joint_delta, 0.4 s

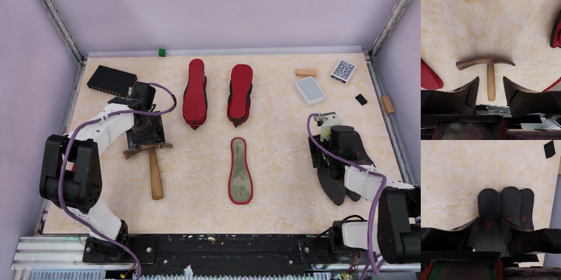R joints 2 72 22 7 5 -11, 295 -319 32, 71 -7 -70, 11 -97 20, 57. L joints -13 96 64 -43 -6 -23, 311 243 67, 26 5 -96, 19 -98 0, 61. Camera -165 15 956, 49 3 -87, 1 -100 -3

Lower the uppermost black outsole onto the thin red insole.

R638438634302590622473 L500500500500500500499
